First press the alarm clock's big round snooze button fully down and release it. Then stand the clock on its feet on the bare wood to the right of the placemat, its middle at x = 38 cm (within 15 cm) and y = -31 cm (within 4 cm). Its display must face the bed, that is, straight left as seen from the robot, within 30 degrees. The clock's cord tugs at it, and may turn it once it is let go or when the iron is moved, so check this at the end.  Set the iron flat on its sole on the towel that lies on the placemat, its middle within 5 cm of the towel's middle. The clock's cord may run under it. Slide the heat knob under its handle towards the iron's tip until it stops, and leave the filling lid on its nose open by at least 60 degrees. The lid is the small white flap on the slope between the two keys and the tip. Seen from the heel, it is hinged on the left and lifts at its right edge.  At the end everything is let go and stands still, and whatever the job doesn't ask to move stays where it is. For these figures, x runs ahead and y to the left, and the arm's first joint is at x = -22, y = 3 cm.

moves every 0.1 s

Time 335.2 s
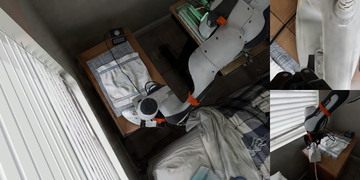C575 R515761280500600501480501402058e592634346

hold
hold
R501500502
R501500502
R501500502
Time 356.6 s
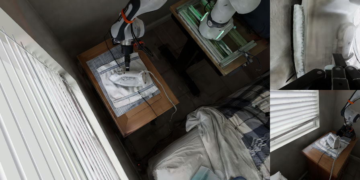C575 R490766352501571430501430429000e555623399

R471480509499485498500
R474488502499487498500
R475497498500488497500
R478504496501488497500
R480507497501489497500
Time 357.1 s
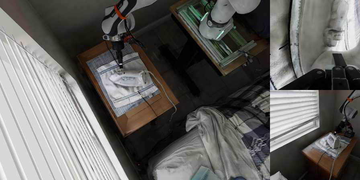C575 R481760354511570430512429431000e553625401

R481507498501490497500
R484506499501492497500
R487505499501493496500
R488504499501494496500
R489504500501494497500
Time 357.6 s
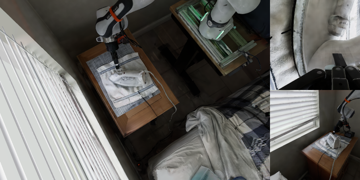C575 R475761354519570432519429432000e550632400

R490503500501494497500
R490503500501495497500
R493503500501496497500
R496503500501498497500
R499503501501498496500
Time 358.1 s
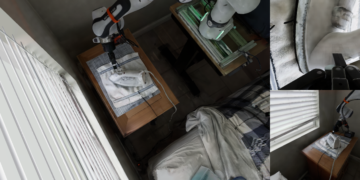C575 R472761354521570432523429433000e548635401

R501502501501499496500
R502501501501499497500
R502501501501499497500
R501501500501499497500
hold
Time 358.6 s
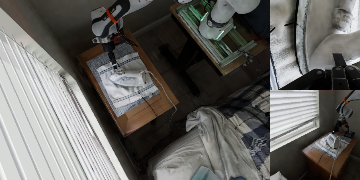C575 R472762354524570433521429433000e548637401

hold
hold
hold
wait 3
R501501497
R501503494501501500500
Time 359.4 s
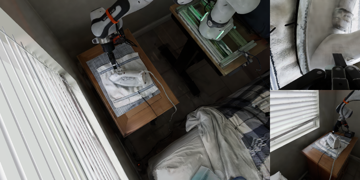C575 R472762354525570433521428433000e547638400

R501505491
R501507489
R500506489502502501500
R498505490502503501500
R496502492501503502500
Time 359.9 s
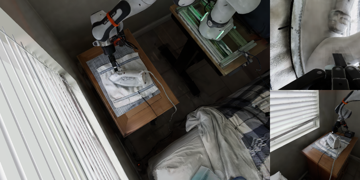C575 R473763350526570434520429432000e547638399

R495499493501503502500
R495496494500503502500
R494494493500502502500
R493492492
R492490491
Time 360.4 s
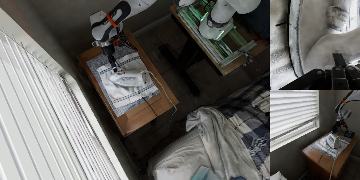C575 R472762349525571434520429432000e548638398

R491490489
R492489488
R493490488
R495492488
R496493489
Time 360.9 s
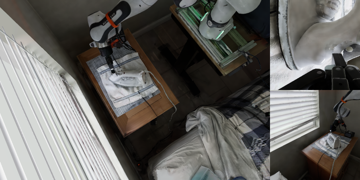C575 R469759346524571434520430432000e548638397

R498495490
R498496490
R499497490
R499498492
R499499494
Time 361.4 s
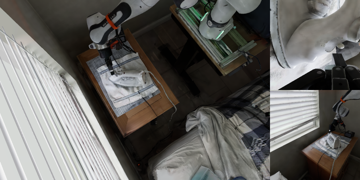C575 R469758343524571434520430432000e548638396

R499499497
R499500498
R499500498
R499500498
R498500499
hold
R498500500
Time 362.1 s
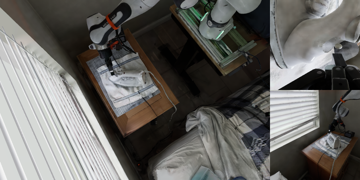C575 R469758342524571434520430432000e548638396

hold
hold
hold
hold
hold
